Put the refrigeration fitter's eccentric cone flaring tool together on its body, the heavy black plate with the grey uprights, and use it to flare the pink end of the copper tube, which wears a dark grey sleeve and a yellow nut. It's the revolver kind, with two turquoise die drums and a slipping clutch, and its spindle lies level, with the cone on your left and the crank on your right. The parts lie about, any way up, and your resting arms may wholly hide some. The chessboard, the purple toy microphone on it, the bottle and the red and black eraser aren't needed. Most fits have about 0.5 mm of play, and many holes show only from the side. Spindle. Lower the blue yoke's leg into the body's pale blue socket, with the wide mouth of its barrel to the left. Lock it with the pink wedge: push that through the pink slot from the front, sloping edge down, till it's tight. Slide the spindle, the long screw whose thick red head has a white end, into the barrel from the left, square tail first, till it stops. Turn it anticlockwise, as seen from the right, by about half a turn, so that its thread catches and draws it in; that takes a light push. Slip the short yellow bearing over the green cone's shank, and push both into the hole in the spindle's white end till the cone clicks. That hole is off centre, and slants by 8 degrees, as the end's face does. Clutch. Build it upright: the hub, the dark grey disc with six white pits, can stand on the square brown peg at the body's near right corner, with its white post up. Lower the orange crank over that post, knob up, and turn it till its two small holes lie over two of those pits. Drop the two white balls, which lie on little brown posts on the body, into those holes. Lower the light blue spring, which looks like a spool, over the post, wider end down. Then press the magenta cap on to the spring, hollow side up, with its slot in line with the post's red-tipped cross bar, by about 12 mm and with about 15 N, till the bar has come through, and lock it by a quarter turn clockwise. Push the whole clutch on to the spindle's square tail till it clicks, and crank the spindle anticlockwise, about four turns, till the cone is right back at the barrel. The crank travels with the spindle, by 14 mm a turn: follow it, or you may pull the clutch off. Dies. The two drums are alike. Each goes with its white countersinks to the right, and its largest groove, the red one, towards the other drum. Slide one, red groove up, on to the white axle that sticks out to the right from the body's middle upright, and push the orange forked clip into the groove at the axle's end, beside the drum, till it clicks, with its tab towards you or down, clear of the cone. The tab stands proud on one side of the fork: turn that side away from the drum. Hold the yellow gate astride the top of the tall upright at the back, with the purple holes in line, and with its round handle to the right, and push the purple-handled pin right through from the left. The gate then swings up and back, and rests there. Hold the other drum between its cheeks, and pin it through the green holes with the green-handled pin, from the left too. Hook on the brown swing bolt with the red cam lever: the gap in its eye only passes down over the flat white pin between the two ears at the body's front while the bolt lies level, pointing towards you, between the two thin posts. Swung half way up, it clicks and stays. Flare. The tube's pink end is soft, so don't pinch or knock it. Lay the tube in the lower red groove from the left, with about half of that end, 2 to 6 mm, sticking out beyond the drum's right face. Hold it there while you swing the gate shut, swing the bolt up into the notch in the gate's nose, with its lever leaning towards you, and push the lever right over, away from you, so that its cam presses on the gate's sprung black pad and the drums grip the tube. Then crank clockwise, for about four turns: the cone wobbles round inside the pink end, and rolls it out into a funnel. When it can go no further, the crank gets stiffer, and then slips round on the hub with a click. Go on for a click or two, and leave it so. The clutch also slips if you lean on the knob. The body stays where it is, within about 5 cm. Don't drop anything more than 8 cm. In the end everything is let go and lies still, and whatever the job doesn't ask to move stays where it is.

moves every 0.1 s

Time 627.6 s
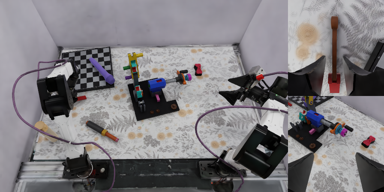C559 R581682369423508563564500577079 L391735378450581470450500586035

L500499500500500501466
L500499500500500501479
L500499500500500500494
L500499500500500500494
L500499500500500500494
L500491499
L500483499
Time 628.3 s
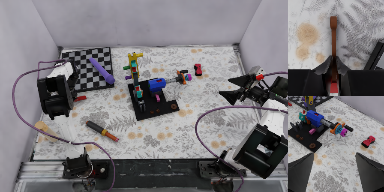C559 R581682369423508563564500577079 L391734377450581470450501586008

L500470499
L500458500
L499451503
L500450501
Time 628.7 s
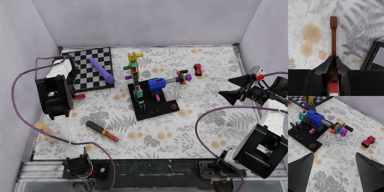C559 R581682369423508563564500577079 L391730377450581468450503586008

L500460499
L500468498503500501494
L500475499503500501494
L500479501504500501494
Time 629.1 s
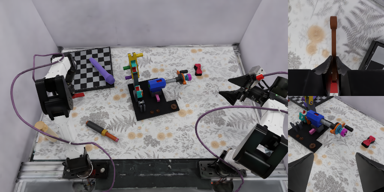C559 R581682369423508563564500577079 L391725376450580467450505586008

L500479503505500501494
L499479504505500501494
L499481504505500501494
L500486503504500501494
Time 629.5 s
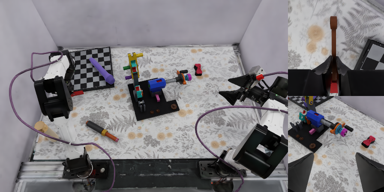C559 R581682369423508563564500577079 L391720377450581470450501586008

L500495500
hold
L500505500
L500505500
L500504500
L500504500
L500504500
L500504500
L500504500
L500504500
L500504500
L512503499499506501494
